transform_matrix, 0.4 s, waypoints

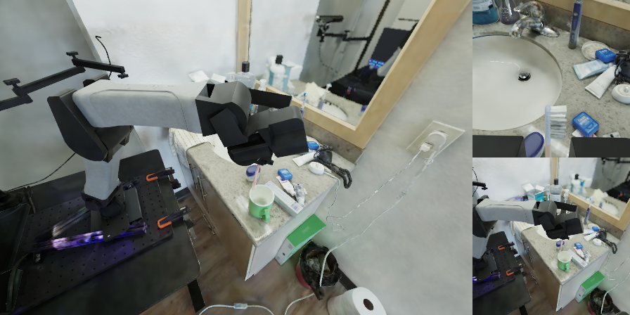R 431 -201 209, 71 50 -50, 58 -81 0, 5. Camera 196 -449 518, 38 61 -70, 85 -52 1
matrix: 0.404 0.581 0.707 0.431 0.290 -0.814 0.503 -0.201 0.868 0.002 -0.497 0.209; gripper: 0.005

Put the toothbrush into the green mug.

matrix: 0.325 0.530 0.783 0.436 0.208 -0.848 0.487 -0.227 0.923 0.004 -0.386 0.238; gripper: 0.000
